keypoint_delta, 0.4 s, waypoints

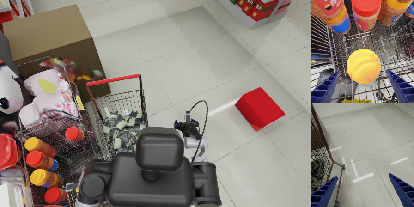R 227 1184 529, -11 58 81, 99 0 13, 103. L -419 1260 97, -49 86 -15, -27 1 96, 97. Camera 1421, 2 87 48, 100 -2 0

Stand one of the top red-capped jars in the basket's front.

L426436500473491439536493477
